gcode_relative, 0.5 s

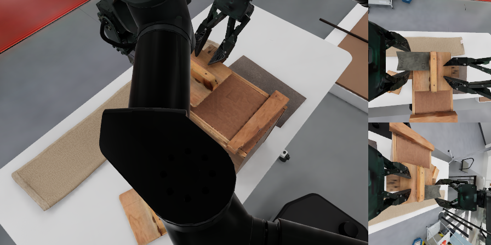R 550 -24 246, 3 68 -74, 100 1 6, 38. L 588 111 242, 5 -18 -98, -100 0 -5, 64. Camera 234 389 780, 36 -38 -85, -73 -68 0

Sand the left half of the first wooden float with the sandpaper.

T1 G91 G1 X0.0 Y0.0 Z0.0 A0.0 B0.0 C0.0 S37.8
T2 G91 G1 X-17.9 Y-3.4 Z-0.9 A0.4 B-0.1 C0.0 S53.0
